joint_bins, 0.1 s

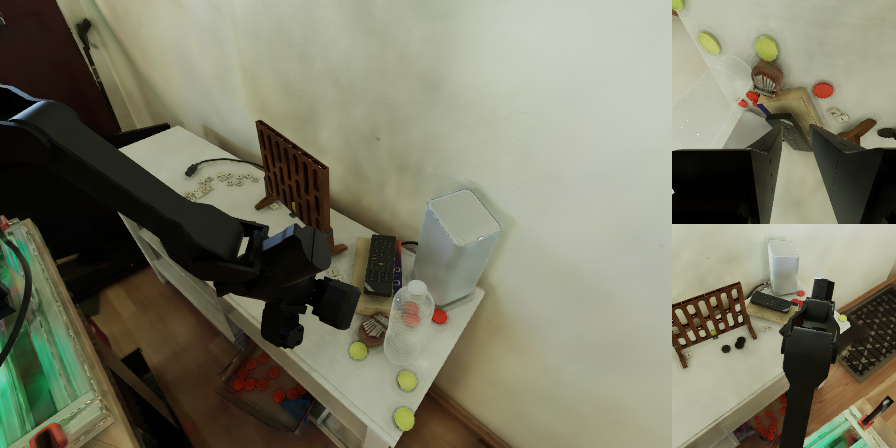R joints -46 132 79 -3 -21 126, 406 -335 113, 62 -14 -77, -15 95 -29, 24. Camera 188 -573 586, 51 52 -69, 71 -71 0

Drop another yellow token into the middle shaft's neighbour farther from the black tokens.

123 142 139 129 125 146 74
